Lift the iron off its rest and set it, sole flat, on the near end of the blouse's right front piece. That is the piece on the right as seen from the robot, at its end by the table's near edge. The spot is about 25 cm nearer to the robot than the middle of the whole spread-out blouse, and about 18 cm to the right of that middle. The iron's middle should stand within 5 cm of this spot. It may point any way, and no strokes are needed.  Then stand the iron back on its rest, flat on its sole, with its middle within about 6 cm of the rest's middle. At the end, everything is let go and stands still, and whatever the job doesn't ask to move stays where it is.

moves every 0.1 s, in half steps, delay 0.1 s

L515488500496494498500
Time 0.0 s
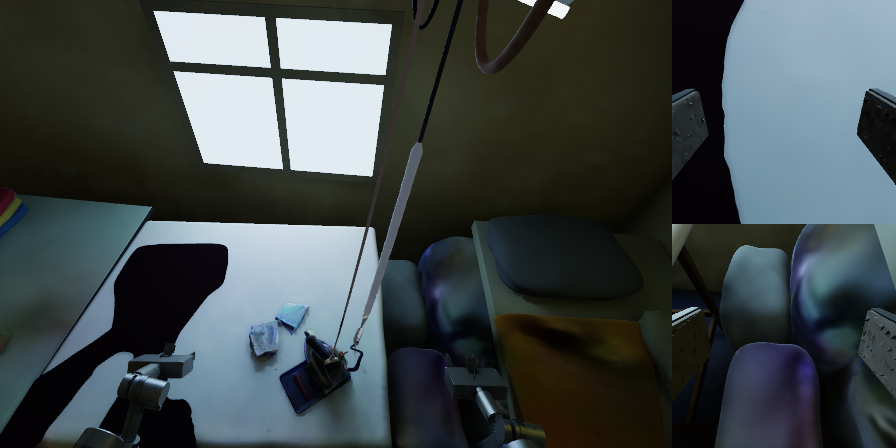C548 R606775354504561579600498497078e600754205 L378779353497584555600503501078e374770241

L529478497493490497500
L551460502489484495500
L566448502485478494500
L572442504485478494500
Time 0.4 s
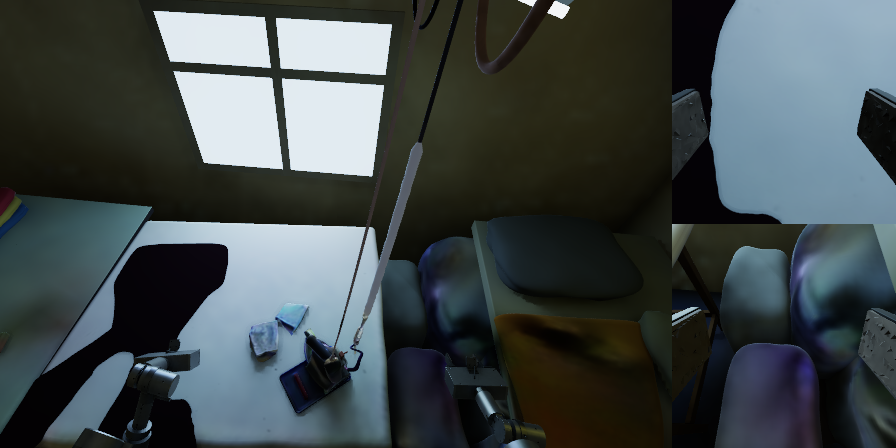C548 R606775354504560580600498497078e600754205 L384774353494587549600501510078e376772253

L575438508488480493500
L575438508488480493500
L574440505486478492500
L575440503486478492500
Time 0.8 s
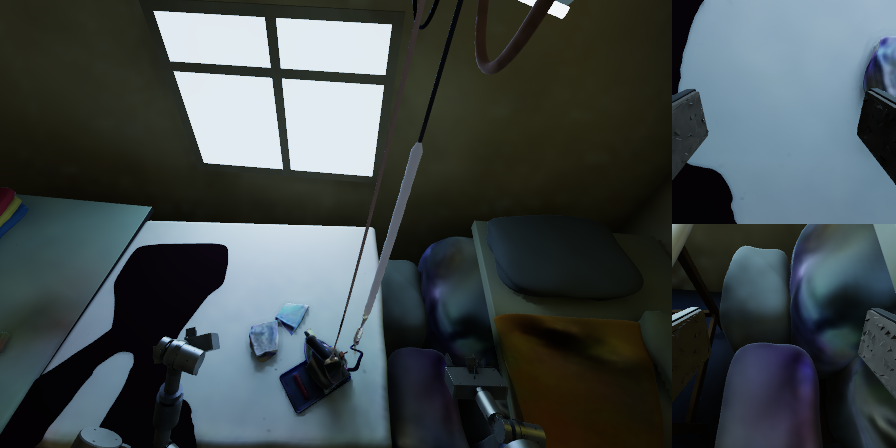C548 R606775354504561580600498497078e600754205 L402760354493593537596496528078e393771289

L575440503486478492500
L575440503486478492500
L575440503486478492500
L542464503493488497500
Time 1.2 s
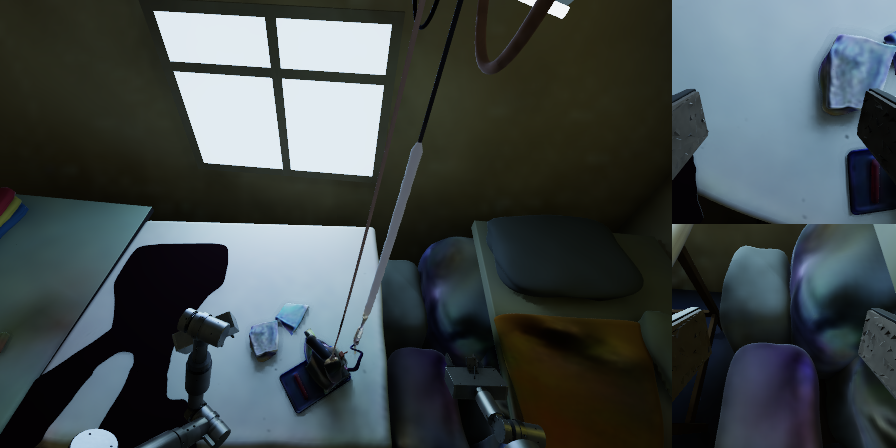C548 R606775354504561579600498497078e600754205 L417748355493596525589495545078e412761308

L516490498
L499502497
L499502497
L499502497
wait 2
L502500501e500500500
L511496509503502499500e498498504
L526492522504502500500e498494510
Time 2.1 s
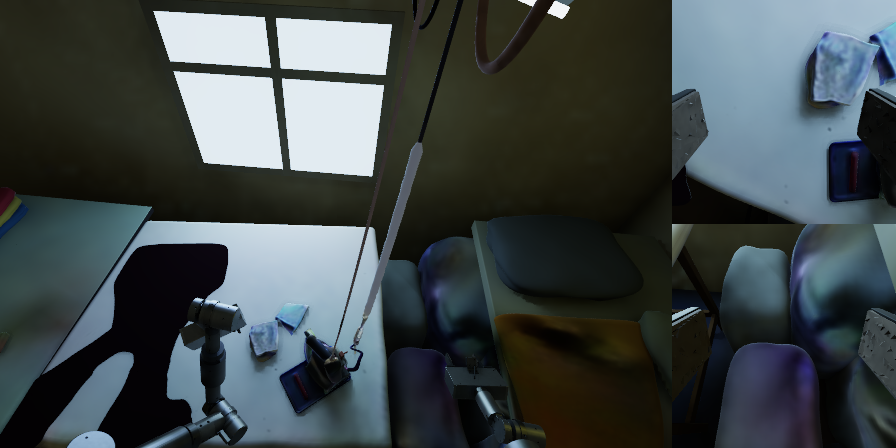C548 R606775354504561579600498497078e600754205 L421744355493597523588495548078e424756310

L540488530507502499500e498490514
L550484536507504499500e499488519
L562484539508504497500e498484525
L572482539508504497500e495482526
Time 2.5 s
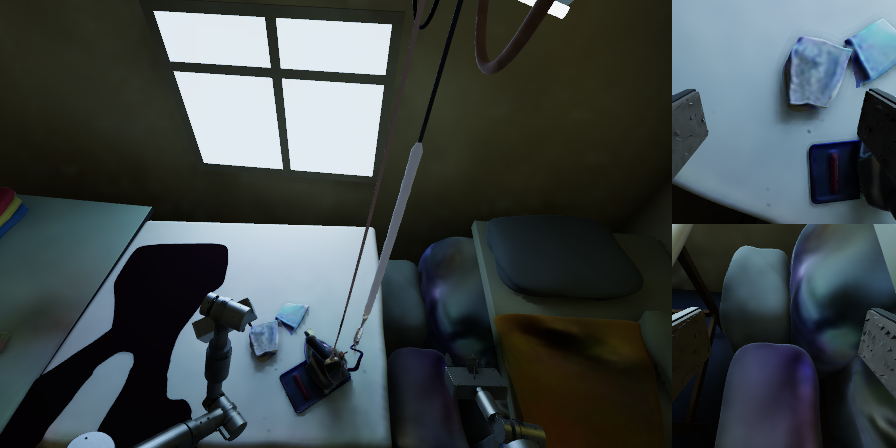C548 R606775354504561579600498497078e600754205 L431743361495596527588491547078e423754313

L582484537508504497500e496478531
L591486532507504494500e496476531
L596492525502504494500e498474532
L599498518500500494500e497470533
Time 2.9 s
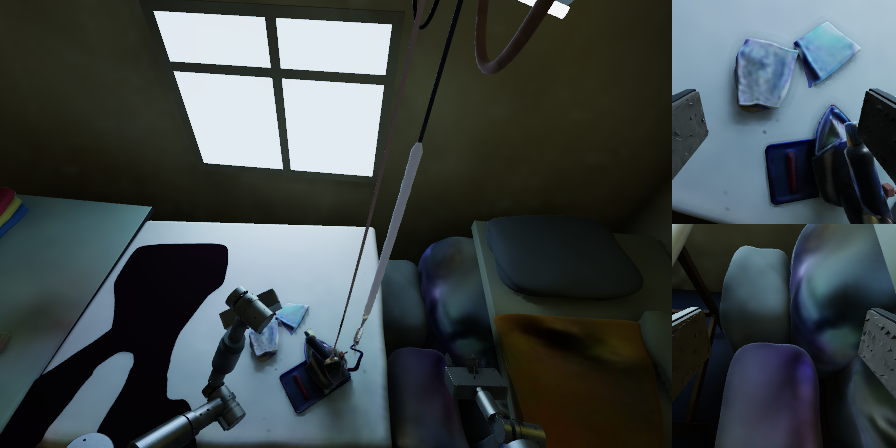C548 R606775354504561579600498497078e600754205 L447740368499595531589486544078e423750318

L598504509497498492500e497468533
L592510498492498494500e497468533
L588516492489494495500e497466533
L580520486489490495500e498466532
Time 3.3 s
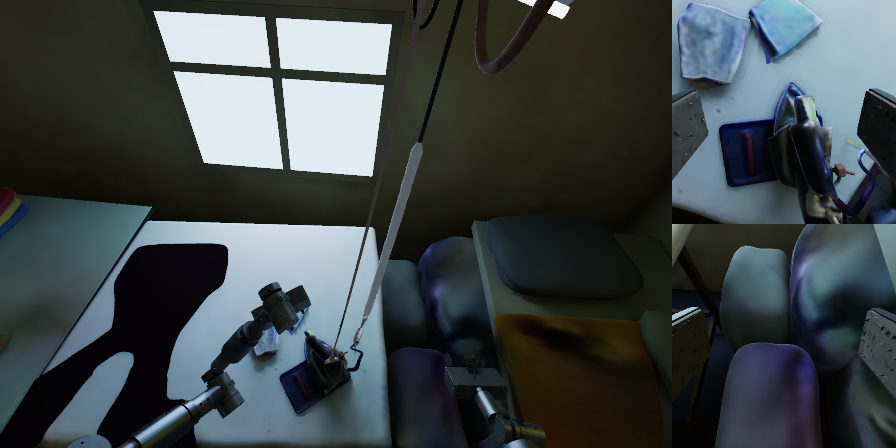C548 R606775354504561579600498497078e600754205 L471741369504596527587483547078e422743326

L569524479486488496500e496466529
L560528476484486497500e497466527
L551528476483484499500e498468525
L541526474482482501500e499468523
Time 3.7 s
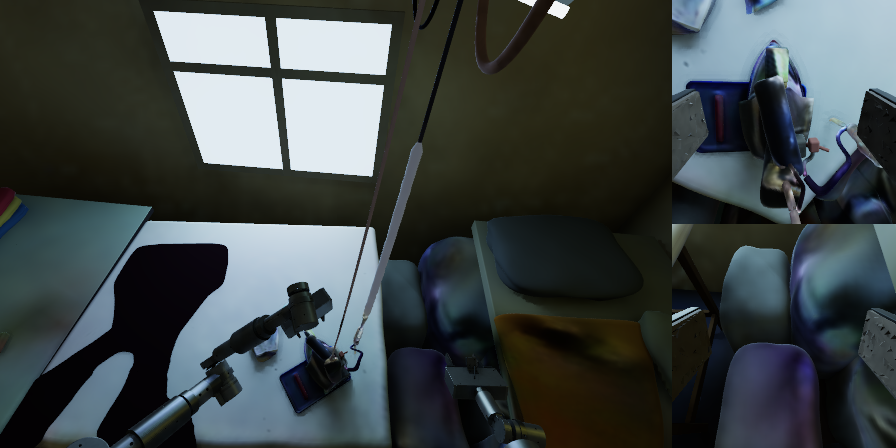C548 R606775354504561579600498497078e600754205 L484746365505598518582486556078e421737332

L534522475484482502500e498470521
L527520477487482501500e499474517
L519516480488484502500e498480514
L513514484488486502500e500482511
